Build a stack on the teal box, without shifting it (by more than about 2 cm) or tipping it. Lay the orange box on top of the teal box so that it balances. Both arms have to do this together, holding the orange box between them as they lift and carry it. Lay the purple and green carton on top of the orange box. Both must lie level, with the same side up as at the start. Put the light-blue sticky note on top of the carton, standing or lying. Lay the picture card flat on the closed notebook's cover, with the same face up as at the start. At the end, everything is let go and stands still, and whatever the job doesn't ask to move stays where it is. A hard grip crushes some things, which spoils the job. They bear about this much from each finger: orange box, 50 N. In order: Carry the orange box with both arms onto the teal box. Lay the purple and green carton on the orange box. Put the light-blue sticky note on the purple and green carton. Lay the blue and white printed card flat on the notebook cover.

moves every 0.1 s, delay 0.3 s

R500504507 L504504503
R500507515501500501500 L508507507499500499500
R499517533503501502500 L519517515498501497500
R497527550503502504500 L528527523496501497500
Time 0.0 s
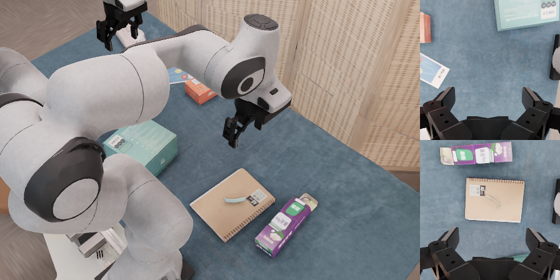C551 R521709419498600495429495430085e439621340 L432709509495600498430495429085e351620429

R496538567504502506500 L538538530494502496500
R496545577503502507500 L545544534492502496500
R498547583503503508500 L550547537491503496500
R500548586503503508500 L553548538490503496500
R501547587503503508500 L554547539491503495500
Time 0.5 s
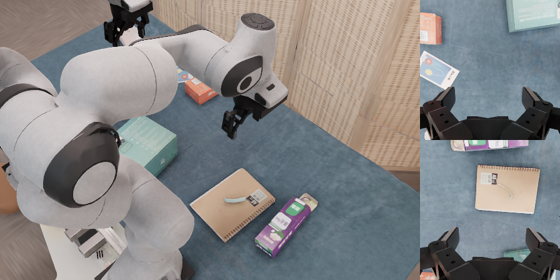C551 R521714432498600502429500430085e445618345 L438714515500600499429499429085e357618435

R501547587504503508500 L553547539491503495500
R500546586504503508500 L552546539492503495500
R499546586505503508500 L552545539493503495500
R499546586505503508500 L552545540493503494500
R499546587505503508500 L552545540494502494500
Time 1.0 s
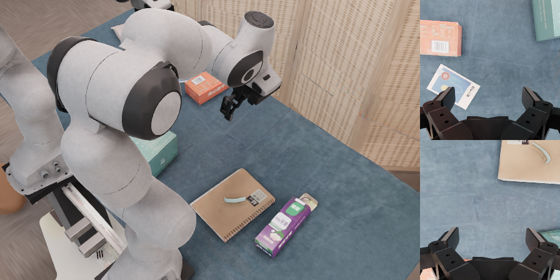C551 R520729461492599509428501431085e464614368 L454729528507599490428498431085e377614456

R499547587505504507500 L552546540494502494500
R499547588505504507500 L551547541494503494500
R499548588506504507500 L551547541494503494500
R498548588506503508500 L551548542494503494500
R499545584506503508500 L548546541494502494500
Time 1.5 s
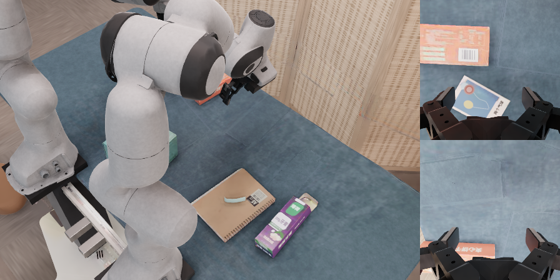C551 R519743490487598516426501432085e480620392 L471743541514598483426499433085e397619475

R500543580505503507500 L546543537494502494500
R500535565505503506500 L538535529494502495500
R500528552504503505500 L531526521494502495500
R499518534503503504500 L521516512495502496500
R499510520502503503500 L513508506496501497500
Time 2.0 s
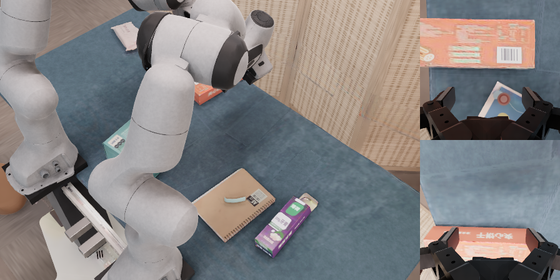C551 R518758518481596523425501434085e490634412 L486758555519596478425500434085e412632490

R499505512501502503500 L508503501497501498500
R498503507501502503500 L505501498497501498500
R497503506501502503500 L504501497497501498500
R496505505500502503500 L504502497497501498500
R497505504 L503502498498501498500
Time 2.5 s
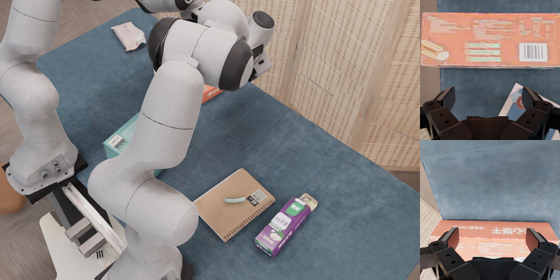C551 R519763527480595525425502434085e494642419 L491763560520595476424500435085e416639496

R498505503 L502503500
R499503502 L501503501
L501503501
L501502500
R500498499
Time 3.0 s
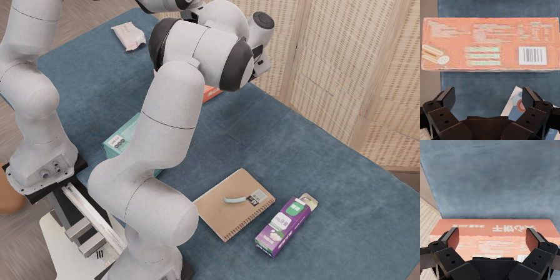C551 R518763528478594526424500436085e494643420 L492763559522594474424500436085e416639496

R500498499
R500499498
R500499498
R500499498
hold
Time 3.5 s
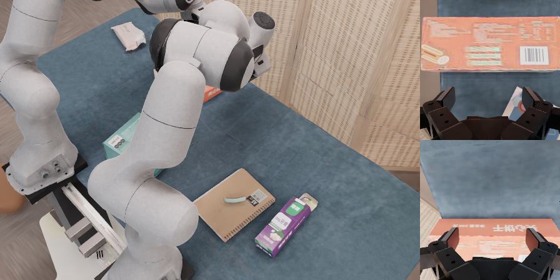C551 R518764529478594526423500436085e494644421 L492764559522594474423500436085e417640497

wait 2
R498506499 L500506499
R497513500 L500513498
R495527501 L501527495
R493541503 L502540493
R495537504 L502536495
R493535509 L505534492
R492529515 L507528490
R491519520 L511518489
R490513523502500498500 L513511487
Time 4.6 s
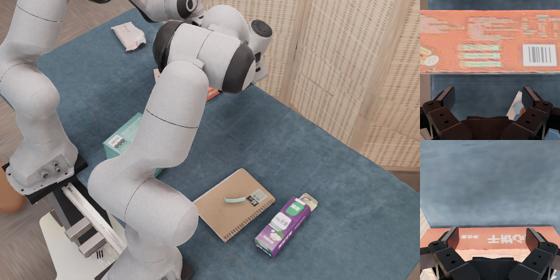C551 R515772528477594524423498436085e495647423 L493772557522594473423499436085e419643499

R491507522502500498500 L512505489
R494504519502500497500 L510501491
R498496514501500497500 L506494493
R498489512501500497500 L505487493
R499474511 L505471493
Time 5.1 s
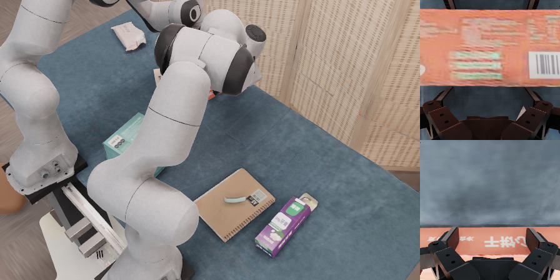C551 R511777532476594525423497436085e495652426 L496778553522594472423500436085e421646500

R498460509 L505457492
R498456508 L503453490
R495458506 L501455488
R493471504 L499468486499499503500
R492485502 L497482485500500504500
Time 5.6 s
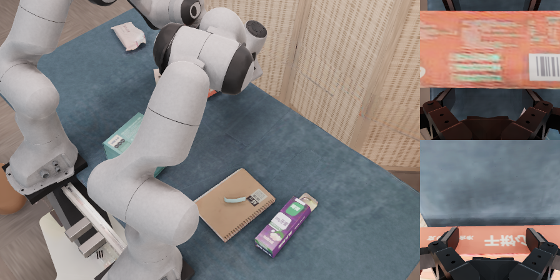C551 R512772534476594526423498436085e495650426 L497773555524594474423502436085e420644499

R491496501 L497492484500500504500
R491500501 L497497483500500505500
R492501501 L497497484500500504500
R493499502 L498496485500499504500
R495498503 L500495485500499503500
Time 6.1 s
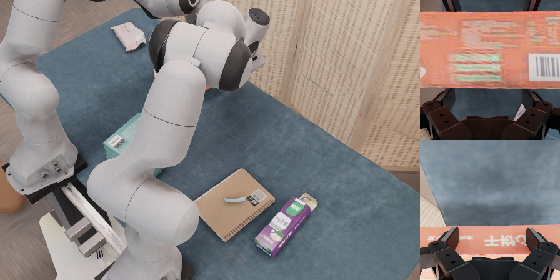C551 R513764535476593527423498436085e493646423 L498764555525593474423503436085e418640496

R496496503 L501494486500499503500
R497496503 L502494486
R497496503 L502494486
R497496503 L502494486
R497496503 L502494486
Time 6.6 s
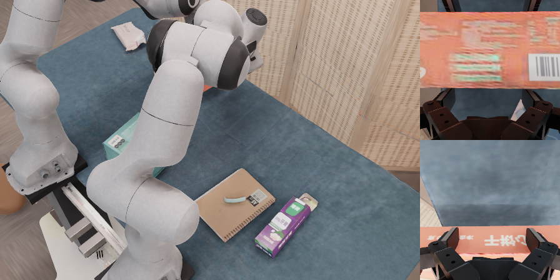C551 R512765534477594525423498436085e492646423 L497765555524594474423502436085e417640496

R497496504 L502494486
R496496504 L502494486
R496496504 L502494486
R492493498501501498500 L499491482500501502500
R489491493501503498500 L496489477500503502500
R479484479501507498500 L489483465500507502500
R470478467501511498500 L483477455500511502500
R461471455502515498500 L476471444500516502500
R455466446502518499500 L471466436499519501500
R451463441503519499500 L469464431499520501500
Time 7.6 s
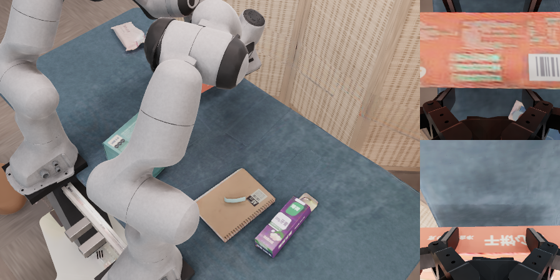C551 R510764531478594525421498439085e490643421 L495764552522594474421501438085e416638494

R451462439503520499500 L467464428499520501500
R451462439503520499500 L467466427500520501500
R451462440503520499500 L467467428500520501500
R451464442504520499500 L467469428500520501500
R452465443504520499500 L467471429500520501500
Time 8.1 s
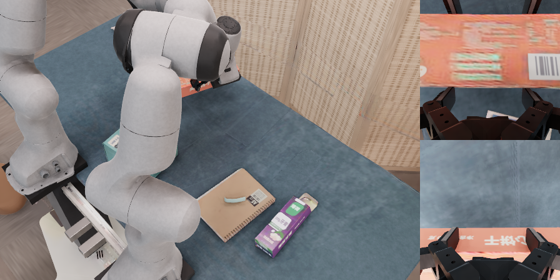C551 R496756512485595528409498458085e479627407 L486754536515594469410501457085e408628485

R452471444504520499500 L466477428500521501500
R453476444504520499500 L466483428500521501500
R454482445504519498500 L466491428500521501500
R456487446504518497500 L466496428501520501500
R459489450504517496500 L467499432501519501500
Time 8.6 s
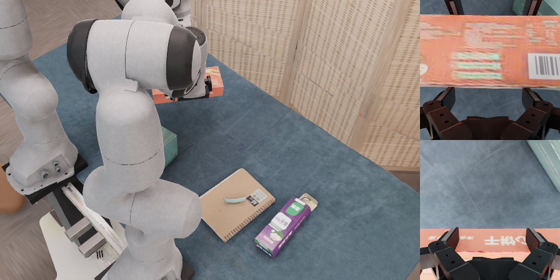C551 R478747489492595530401497483085e466616386 L475745515507594466402501482085e397618471

R462490454505516496500 L469500435501518500500
R468489461505514496500 L472499442501517500500
R473488466505513496500 L475498447502515499500
R477488470505512496500 L477498451502514499500
R478488472505512497500 L477498453501514499500
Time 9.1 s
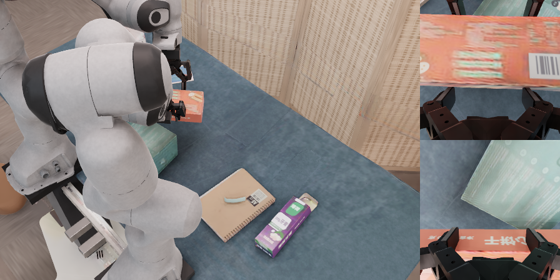C551 R460748467500596529400497509085e455614366 L464745493497593464400500506085e388614460

R478488473505512498500 L477500455501513499500
R478489474505512498500 L477501455501513499500
R483493478505510497500 L479505460500511499500
R490497483505508496500 L482509465500509498500
R501503492505505495500 L488514476500505498500
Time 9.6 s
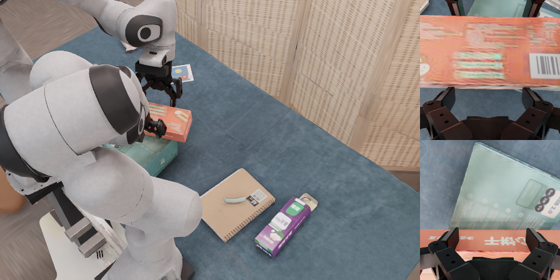C551 R449749453506596529403499525085e446617350 L457746477490594467403499525085e381613452

R508508500505504496500 L493518484500503497500
R511510505504503498500 L496518491
R512511508503502499500 L497519493
R511509508e494493529 L497517494
R511509507e494494527 L496516493
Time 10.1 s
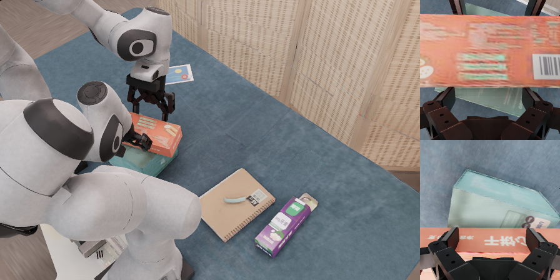C551 R441751445511595530405500532085e434624336 L452749468488594468406499533085e378613449

R510506506 L496513492
R509503507 L496511491
R508501507 L495510491
R507501507 L495510491
R507501507 L495510491
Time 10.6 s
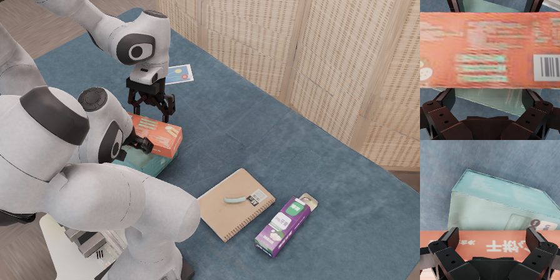C551 R442754445512594532406500534085e432623340 L453752469489594469406500533085e379613450

R507501507 L495510492
R507501506 L495510492
R507500506 L495510492
R507500506 L495510492
R507500506 L495510492
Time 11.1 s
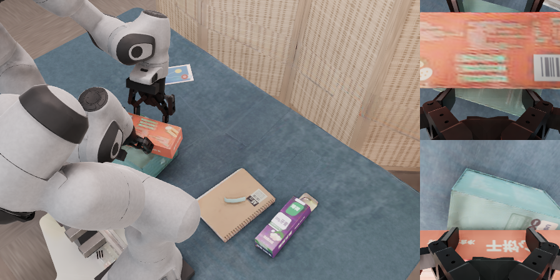C551 R443754445512594532406500534085e431623341 L453752469490594469406501533085e379613450

R507500506 L495510492
R507500506 L495510492
R507500506 L495510492
R506498503 L496509495
R505497500 L497508498
R505485496500500500500 L500503506499498502500
R506474492500501500500 L502498515499494504500
R517457497499501500500 L506490526499485507500
R529440507502501498500 L509481537499476509500
R551437519502503498500e464552459 L509480548499468512491
R567443525500503499500 L507483556500464514491
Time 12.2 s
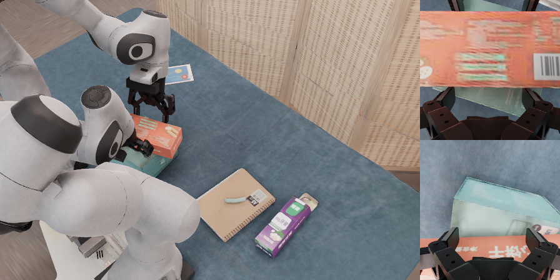C551 R442754442509596526407499537085e429627336 L453752469490594468405500531085e380613450

R583460523497504500500 L500495561500461515477
R590475519494505502500 L495505563500461516486
R592487510492505503500 L491513564500460516486
R590495502491504505500 L489517565499460517500
R587500496491503506500 L489518565499460517500
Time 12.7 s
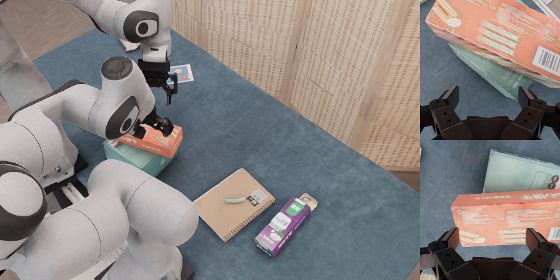C551 R462735448512595528409499542085e417641325 L455745483493592462401489490069e382613454

R586502493492503506500e533457581 L489517566499461517500
R585503487492503506500e540461572 L489516566500461517500
R584503481493503505500 L489516566500461517500
R581502469493503505500 L488515566500460517500
R577502460494502505500 L487515566500460517500
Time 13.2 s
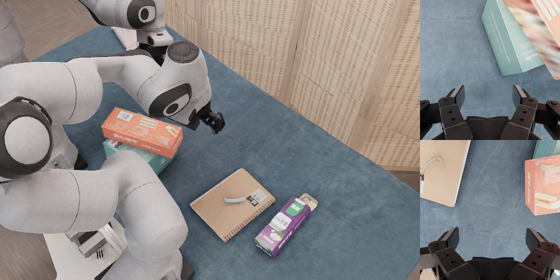C551 R493732448511597521413499550085e416630350 L451750501498590457419473448062e388615464

R573502452494502505500 L487516566500460516500
R571502447494502505500 L487516566500460516500
R565509444494502505500 L488517565499461516500
R559516442494502505500 L489517565499461515500
R548532440494502505500 L491522557499466513500
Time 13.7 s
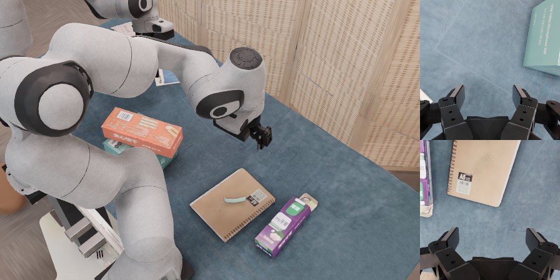C551 R527732433508599512418499558085e430621370 L447756523504590456466460415062e394619477

R541545440494502505500 L493526550499470510500
R532553443494502505500 L496531536500479507500
R525557445495502505500 L497536527500486505500
R517549457496500505500 L499532519501492503500
R511539467497500504500 L499526515501494502500
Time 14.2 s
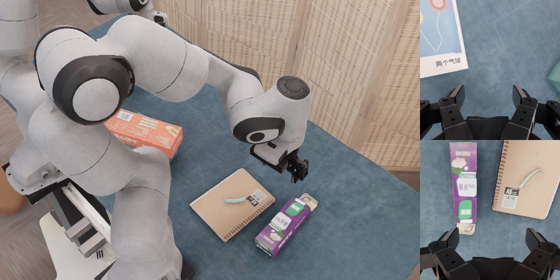C551 R546738413505600505423501563085e446616376 L443762539508590457507457410062e398624487

R506524481498498503500 L500515515502496501500
R504511491 L501506514502496500500
R503503496498498500500 L502500514502497500500
R503499498498497499500 L501498514502497500500
R503499497498498499500 L501498513502497500500
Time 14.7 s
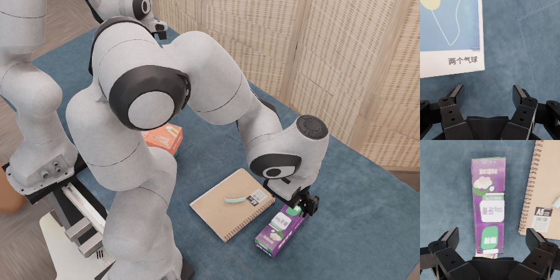C551 R552755397500600502426499567085e469614375 L442773542508590457518456412062e403630494

R502499497498498500500 L500499512502497500500
R502499497 L499500511502498500500
R501500498 L499500508
L499501504
L499502502
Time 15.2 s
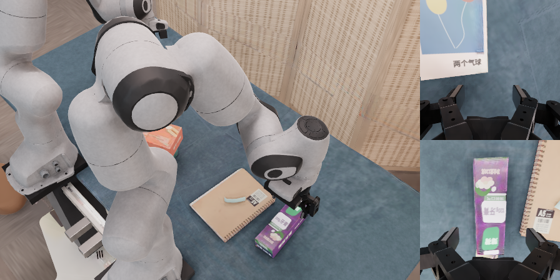C551 R553755397500600501424500566085e470614375 L443773545509590458519457412062e403631495

L500502500
hold
hold
hold
hold
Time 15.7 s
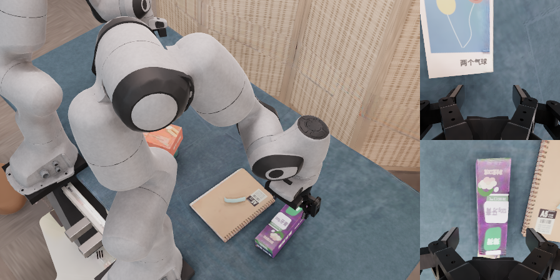C551 R553755396500600500424500566085e470614375 L442773546510591459520458412062e403631495

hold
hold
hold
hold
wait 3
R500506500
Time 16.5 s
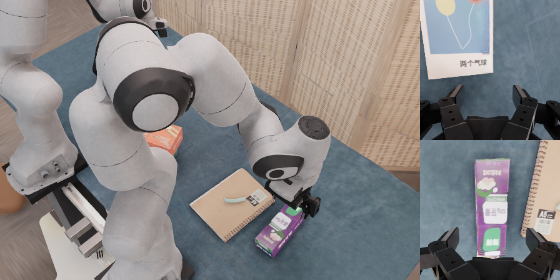C551 R553755396499600500425500566085e471614374 L443773546509591459520458412062e403631495

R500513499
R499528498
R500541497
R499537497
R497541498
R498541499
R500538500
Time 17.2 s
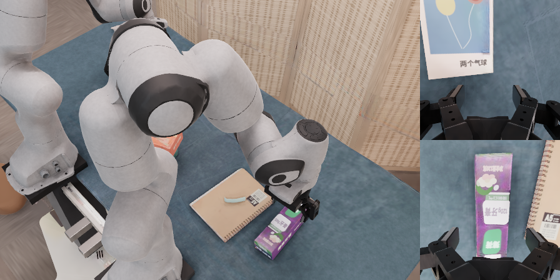C551 R553761396500600498424501565085e478615373 L443773546509591459520458412062e403631495

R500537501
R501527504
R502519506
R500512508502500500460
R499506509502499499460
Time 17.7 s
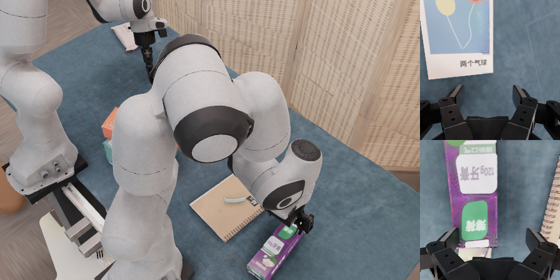C551 R553775393500600498425501566085e495619367 L443773546509591459520458412062e403631495

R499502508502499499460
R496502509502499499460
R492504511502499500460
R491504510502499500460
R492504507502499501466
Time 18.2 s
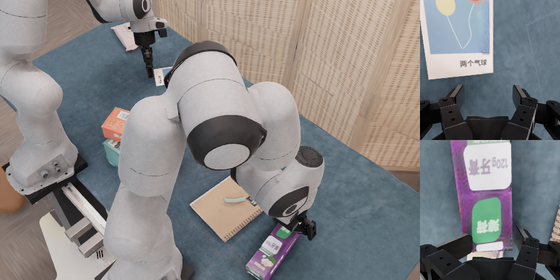C551 R555778393500600498425501566051e500622366 L443773546509591459520458412062e403631495

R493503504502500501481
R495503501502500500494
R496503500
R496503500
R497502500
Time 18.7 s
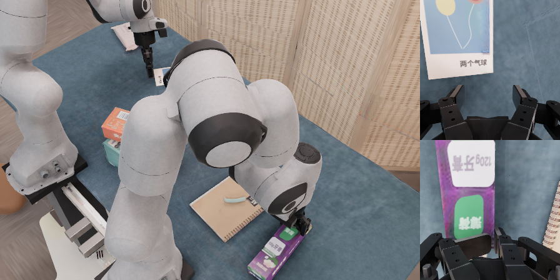C551 R554778395500600499424501565001e500622367 L443773546509591459520458412062e403631495

R497502500
R497502500
R497502500
R497502499
R497502499
R497495499
R497488499
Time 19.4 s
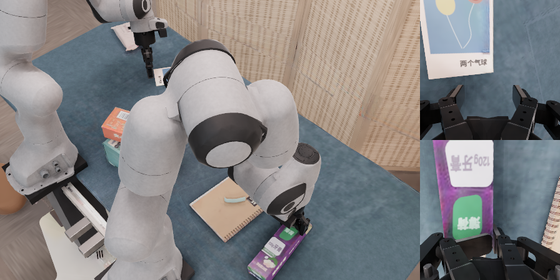C551 R553778395501600499424501565000e500621366 L442773546509591459520458412062e403631495

R497475499
R497461498
R498456494
R498455490496498498500
R496466487495498498500
R494477488496499498500
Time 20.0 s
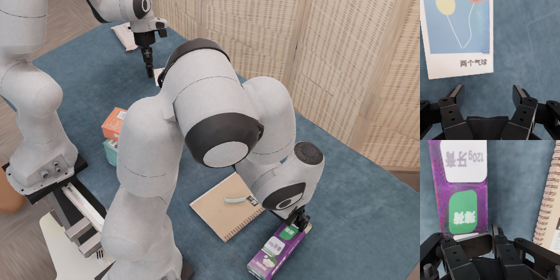C551 R553776398498600503425497567000e498621366 L442773546509591459520458412062e403631495

R494486490497499499500
R494491492
R495492493
R496492494
R497491494
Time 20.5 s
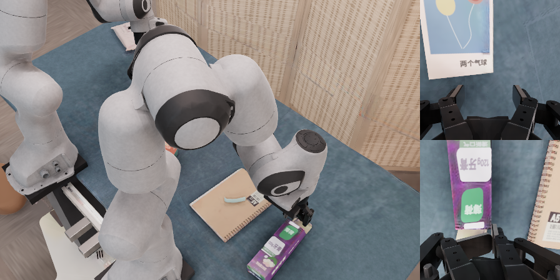C551 R554767397500600501425499566000e486616370 L443773546509591459520458411062e403631495

R498492495
R499494496
R499497498
hold
hold
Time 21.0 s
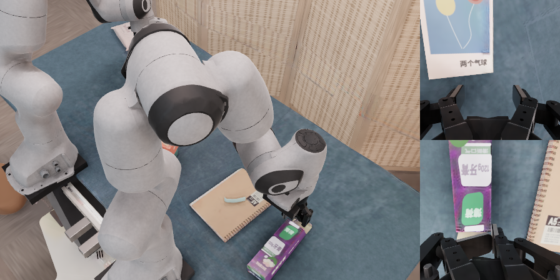C551 R553766396499600500424499566000e484616371 L443773546509591459520458411062e403631495

R501502501
R501502502
R502502502
R501502502
R501502502
R501502502
R501502502
R501502502
R502502502501500500540
R502502502501500500540
R502501502501500500540
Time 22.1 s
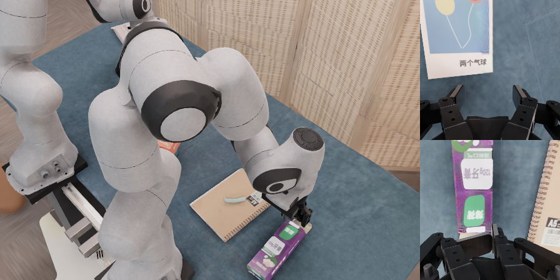C551 R552764395500600499424501565000e481615372 L442773546509591459520458412062e403631495

R503500501501500500540
R503499501501500499540
R503499501501500499540
R502500500500500500540
R501500499500500500528
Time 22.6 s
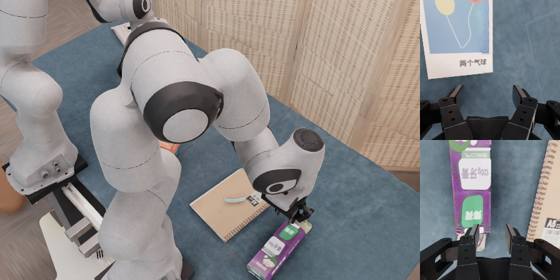C551 R552765395499600500424500565040e482615372 L442773546509591459520458412062e403631495

R500500499500500500517
R500500499500500500506
hold
hold
hold
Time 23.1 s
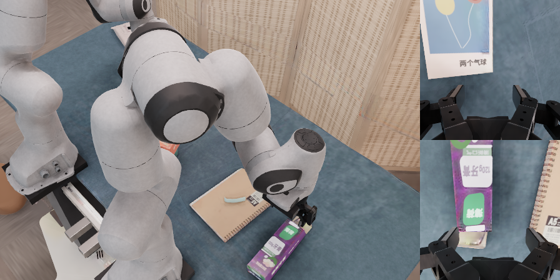C551 R553765395500600500424500566085e482615372 L442773546509591459520458412062e403631495

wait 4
R498500494
R496501487
R491501473
R486502461
R487501465
R486503464
R486504466497500498500
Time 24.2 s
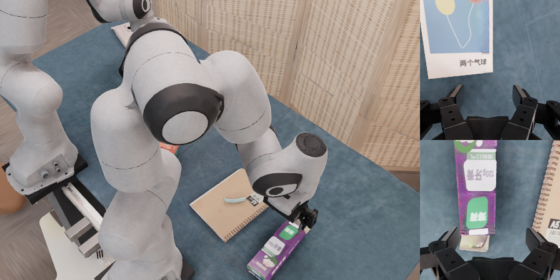C551 R553766392499600502424498565085e482615371 L442773546509591459520458412062e403631495

R488513473497500498500
R490522480497500498500
R493528488
R494533496
R495529502
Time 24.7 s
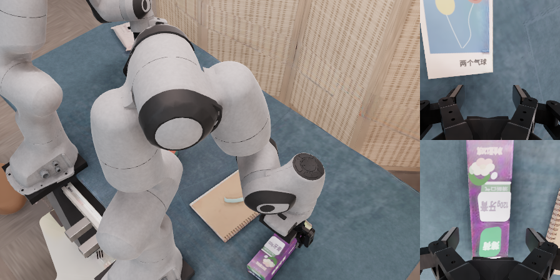C551 R550769381499600501424499565085e484616368 L442773546509591459520458412062e403631495

R496522504
R500511506501501500460
R503503507500501499460
R504499506499501499460
R503497505498500499460
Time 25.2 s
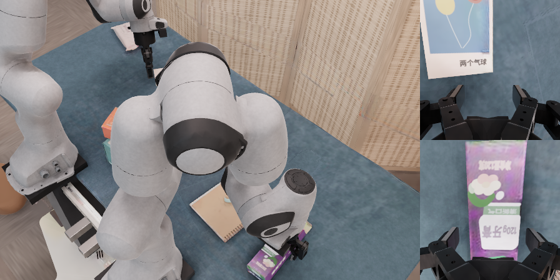C551 R547778377499600501424499565085e495619362 L442773546509591459520458412062e403631495

R502498504498500499460
R499499505498500500460
R500499503499501500460
R500499501499501500460
hold
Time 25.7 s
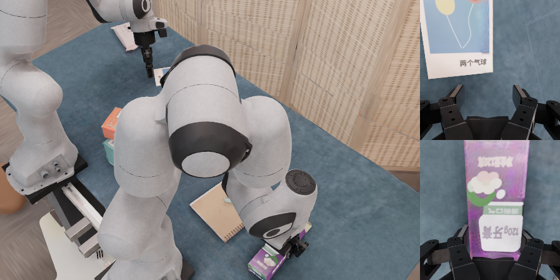C551 R548779378500600501424499565055e497620361 L442773546509591459520458412062e403631495

R501499498
R501499498
hold
R500492499
R499486499
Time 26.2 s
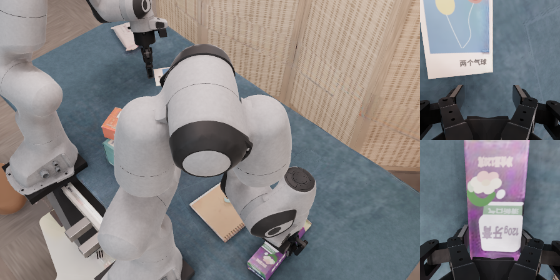C551 R548779379500600500424500565055e496620362 L442773546509591459520458412062e403631495

R499472499
R499460497
R498457494
R495460491497498498490
R493472490497498497490
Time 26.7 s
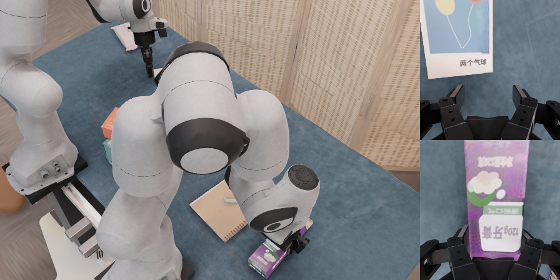C551 R549776381498600502426497567055e493619363 L442773546509591459520458412062e403631495

R490485491498499498490
R489495493
R489500495
R490501497
R491500497
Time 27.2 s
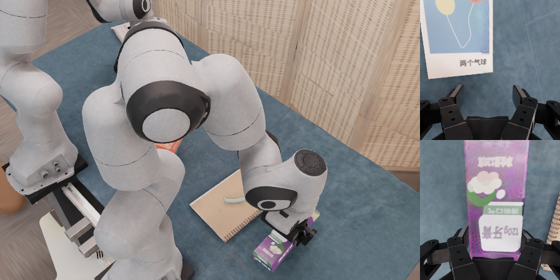C551 R551765380500600500425500566055e478615371 L442773546509591459520458412062e403631495

R493500497
R496498497
R499498497
R501498498
R502499498
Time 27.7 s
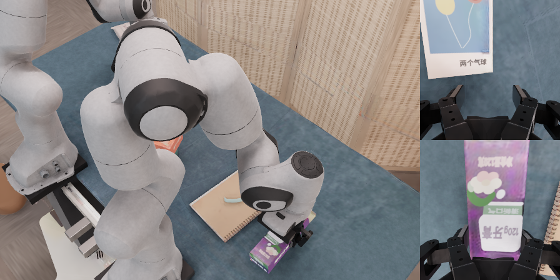C551 R548766380498600500425499566055e477614372 L442773546509591459520458412062e403631495

hold
hold
hold
hold
hold
